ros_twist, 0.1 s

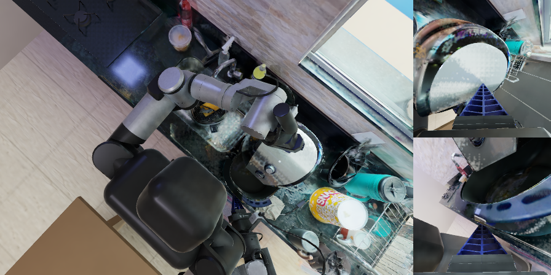R 134 -206 264, 57 72 -39, 44 -67 -59, 0. L 384 -202 481, 18 -60 -78, 27 -74 62, 0. Camera 161 -4 1153, 10 7 -99, 66 -75 1

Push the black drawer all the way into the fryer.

right_twist: {linear: {x: 0.100, y: -0.010, z: -0.003}, angular: {x: 0.02, y: -0.06, z: -0.28}}
right_gripper: {position: 0.000}
left_twist: {linear: {x: 0.000, y: 0.000, z: 0.000}, angular: {x: 0.00, y: 0.00, z: 0.00}}
left_gripper: {position: 0.000}
